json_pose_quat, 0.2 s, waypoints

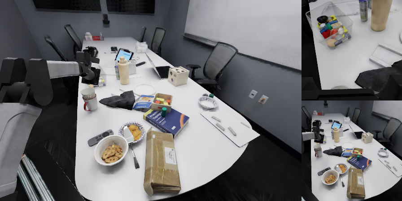R 518 413 188, 57 58 -58, 61 -77 -18, 45. Camera 163 -281 580, 67 45 -59, 58 -82 4
{"arm": {"position": [0.518, 0.413, 0.188], "rotation": [0.223, -0.851, -0.254, -0.401], "gripper": 0.045}}

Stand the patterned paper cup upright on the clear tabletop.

{"arm": {"position": [0.511, 0.410, 0.157], "rotation": [0.213, -0.864, -0.260, -0.374], "gripper": 0.046}}
